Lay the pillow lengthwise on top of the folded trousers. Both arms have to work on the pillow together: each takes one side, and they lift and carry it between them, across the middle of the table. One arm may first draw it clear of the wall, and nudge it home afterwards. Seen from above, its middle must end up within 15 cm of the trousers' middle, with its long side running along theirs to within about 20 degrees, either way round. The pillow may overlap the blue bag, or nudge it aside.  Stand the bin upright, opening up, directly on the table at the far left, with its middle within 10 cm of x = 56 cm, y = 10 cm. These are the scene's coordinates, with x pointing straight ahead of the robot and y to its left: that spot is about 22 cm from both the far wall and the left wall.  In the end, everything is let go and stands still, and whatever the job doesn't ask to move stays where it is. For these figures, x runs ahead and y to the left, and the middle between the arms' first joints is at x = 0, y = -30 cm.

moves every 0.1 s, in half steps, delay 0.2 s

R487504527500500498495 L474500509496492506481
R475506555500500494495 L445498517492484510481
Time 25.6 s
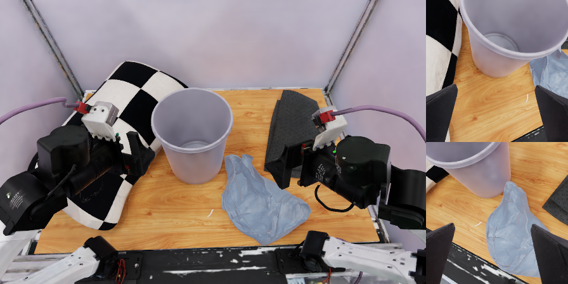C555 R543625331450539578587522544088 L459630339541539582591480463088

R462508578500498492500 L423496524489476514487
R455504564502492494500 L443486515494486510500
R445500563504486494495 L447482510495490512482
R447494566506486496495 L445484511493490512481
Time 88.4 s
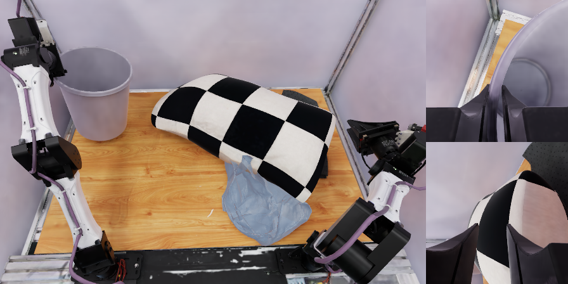C555 R610651377494517598532594486032 L379641421472561574594504533010

L516484501506508496491
L508484500506506498491
L502488500
L498492504
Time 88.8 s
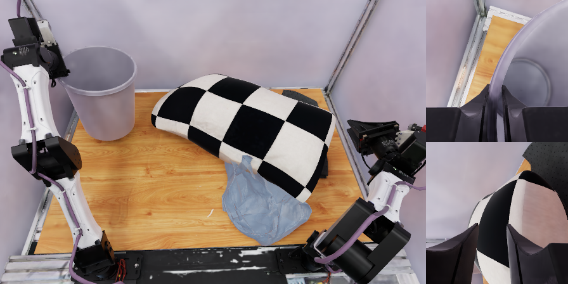C555 R610651377494517598532594486032 L382640421478562576596498529010

L494502506
L492508506
L492508506
L494506504
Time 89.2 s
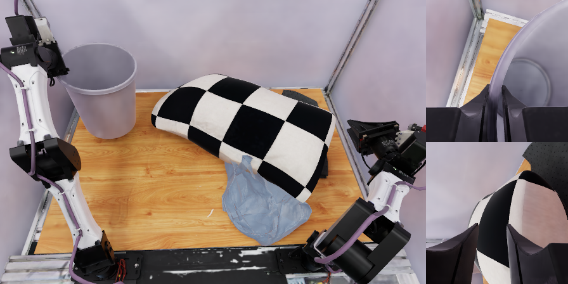C555 R610651377494517598532594486032 L383639421479560577596498528010

L494498500
L494498500
L496498500
L496498500
hold
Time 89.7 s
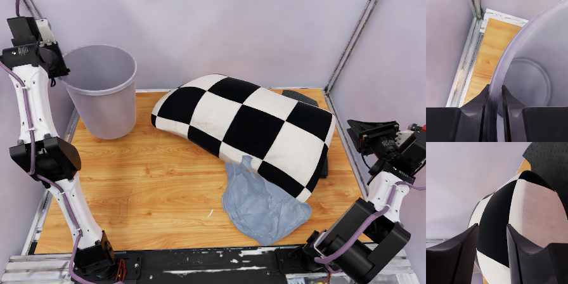C555 R610651377494517598532594486032 L383640421479560577596498528010

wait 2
L488512499
L476524501
L468536502
L462538500
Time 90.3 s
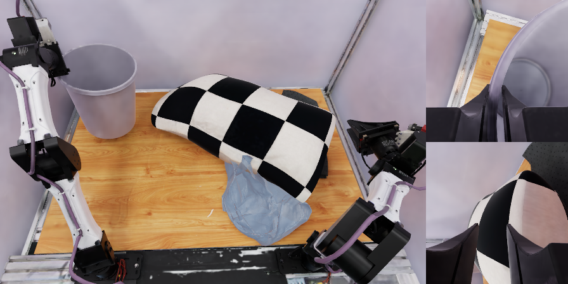C555 R610651377494517598532594486032 L382641422479560577596498528010

L462532500
L468528500506500502491
L474524499506502502491
L474528501
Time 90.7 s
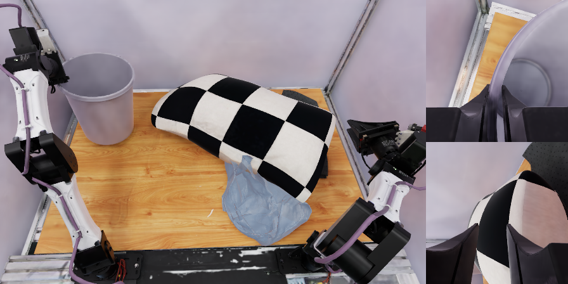C555 R610651377494517598532594486032 L378648421479562576596498529010

L470534501
L472534499
L472536497
L472538495494498504491
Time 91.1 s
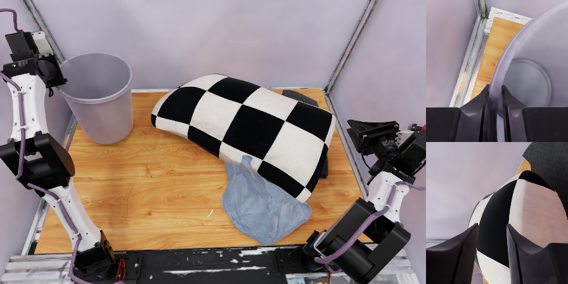C555 R610651377494517598532594486032 L376649421480559579596496528010

L470540495494498504491
L468544492492498504491
L468546492492498504491
L468546492490498506491
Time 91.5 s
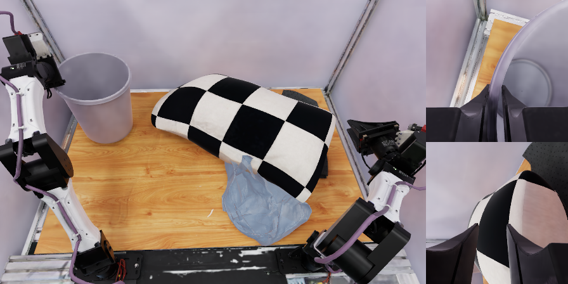C555 R610651377494517598532594486032 L375650421481557580596495527010

L470544495490496506491
L472544495490496508491
L472542495490496508491
L472542495490496508491
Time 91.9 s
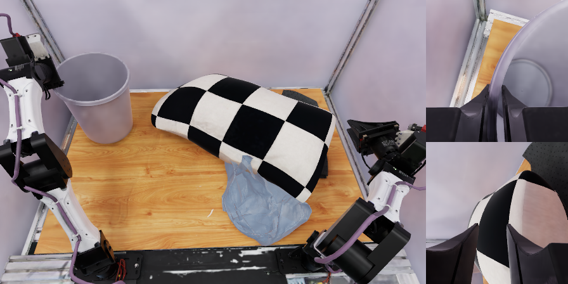C555 R610651377494517598532594486032 L374650421482557580596494526010

L474542495488496505491
L474542495488496507491
L476540495488496505491
L478540495490496506491
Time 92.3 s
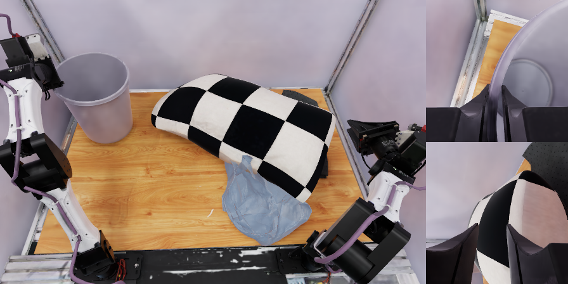C555 R610651377494517598532594486032 L374650421482557580596494526010

L482536497490496504491
L486534497490498504491
L492528500492498504491
L494528502492498504491
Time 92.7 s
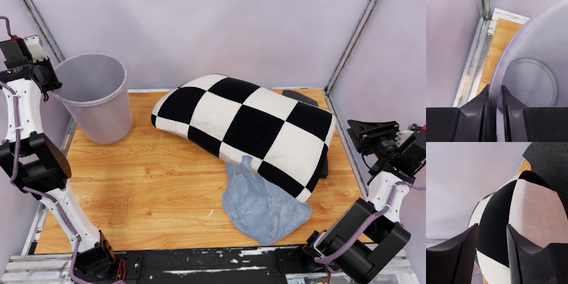C555 R610651377494517598532594486032 L372651420481557580596495527010

L494526502492498504491
L494526500492498502491
L496524502494498502490
L496524502494498500490
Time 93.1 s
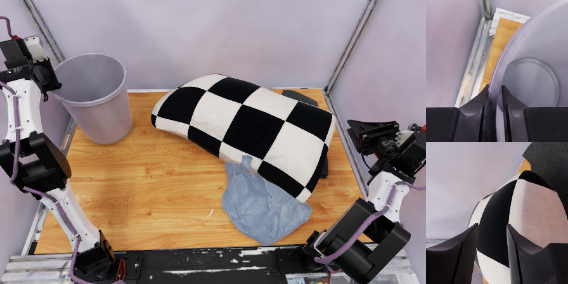C555 R610651377494517598532594486032 L372652420480558579596496527011

L496524502494498500490
L496524502494498500538
L498524502494498500538
L502522502494498498533
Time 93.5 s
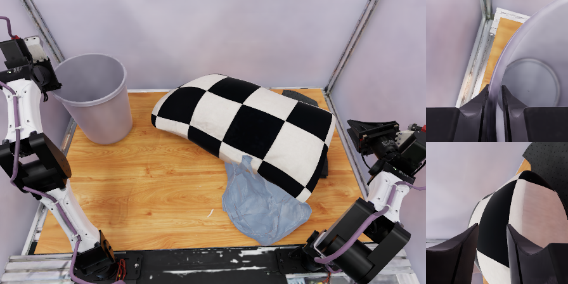C555 R610651377494517598532594486032 L371652420479558579596499527014

L522506497499504488500
L528502495499506486500
L528502495499506486500
L526502495499504486500
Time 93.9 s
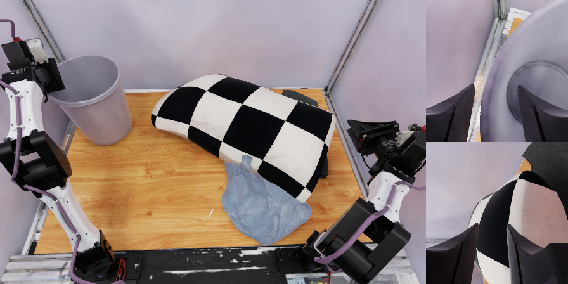C555 R610651377494517598532594486032 L367655421473558577595504530047

R497496520500494494493 L529474487506506490500
R494494540501490486493 L531444477514506493500
R493490560501484478494 L529416469520506497500
R493482554503486478500 L525412473522504501500
R495474556507486474492 L536400466524506503500
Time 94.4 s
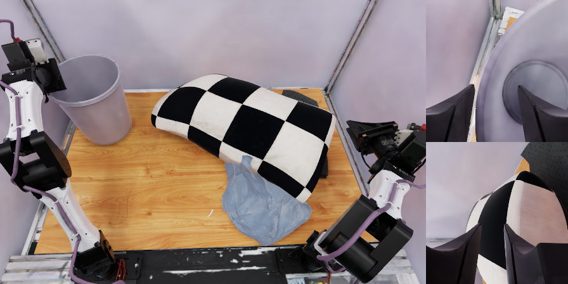C555 R610653379492518598533593485025 L369655420476558578596501529047

R497476558507488472492 L548398454526510505500
R495476570508484468494 L561396443526514507500
R495478556507488474500 L550400458528512507500
R495478554507488472493 L556402461528516507505
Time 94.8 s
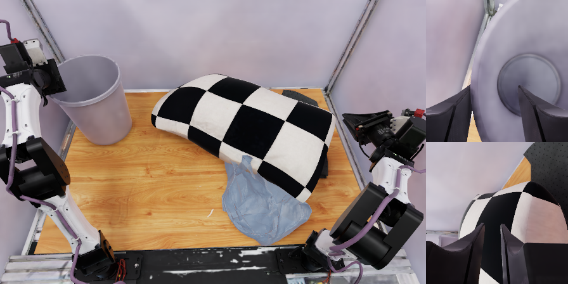C555 R609652388484519597544589490017 L374650412479557579596498527048

R495478556507486472493 L566416463526518507505
R495476568507484470495 L580432454520522505500
R493484556505486476500 L572436463518520505500
R490490552503486476500 L578434462518524505500
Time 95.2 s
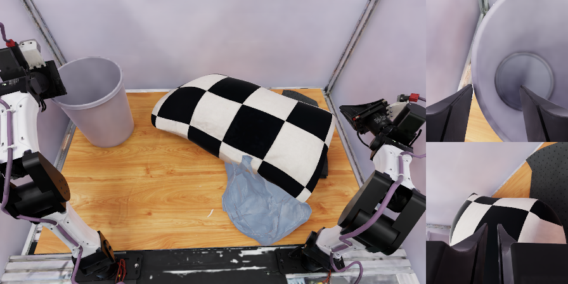C555 R608649397479518596554584496011 L380644404481553583597498524052

R488490551503486474500 L580440458516524505500
R485486563505482472500 L585450444514524505500
R486490551505486476500 L568450455514520507500
R482496547505486478490 L572454453514520507505
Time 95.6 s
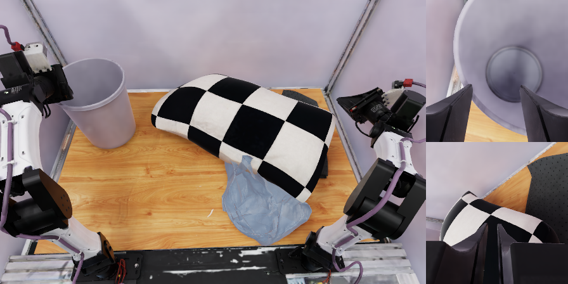C555 R607648404474519595562578502011 L391641397489551586599496515052

R478500545505484478490 L574462451512520507505
R473496555509482474500 L587476444508522504500
R476496545509484478500 L570470455508520504500
R470502539509484478500 L572474457510520504500
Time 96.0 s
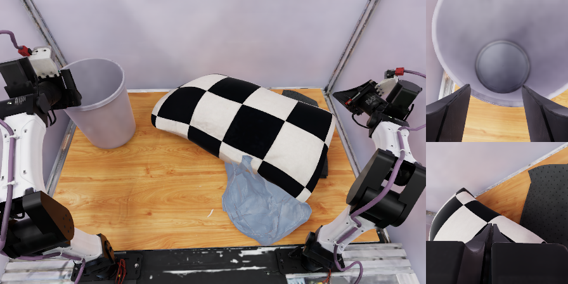C555 R605649411469520593569572508000 L401639390495548587600497507057

R466502538511482478500 L574486459508520502500
R460498544515478477500 L588504454504522502500
R464496538513480481500 L572492465508518502500
R464496538515480479500 L570492467510516502507
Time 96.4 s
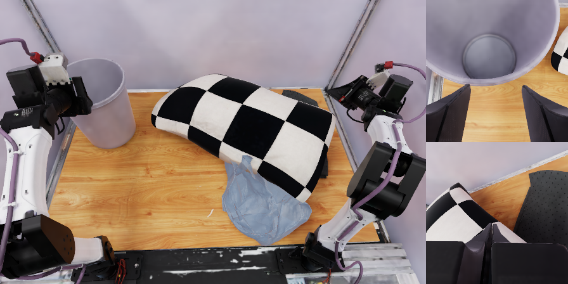C555 R601652416464520591574566514000 L411639384503548588600497498057

R464492538517478479500 L570496467510514502507
R458490544521476475500 L582506468508516502505
R460490538519478481500 L563494477512512503500
R460492536519478479500 L557488481514510503500
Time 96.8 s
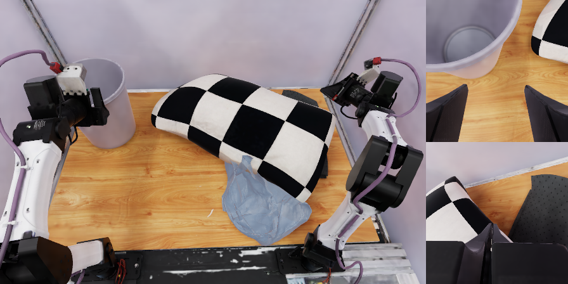C555 R598654421459521589577559522000 L423643378512550586599497488064

R460490538519478479500 L557490481514508503500
R458490544521474477500 L573496475514512501500
R460490536519478481500 L559490481514508501500
R458494536517478481500 L555488481514508499507
